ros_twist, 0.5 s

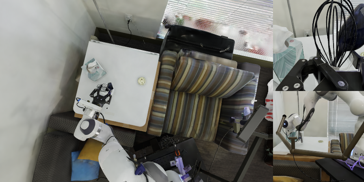R 761 172 181, 69 -66 -31, -69 -72 1, 61. Camera 618 5 1056, 5 -2 -100, -36 -93 0

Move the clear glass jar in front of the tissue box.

twist: {linear: {x: 0.014, y: 0.017, z: -0.024}, angular: {x: 0.00, y: 0.00, z: 0.00}}
gripper: {position: 0.020}
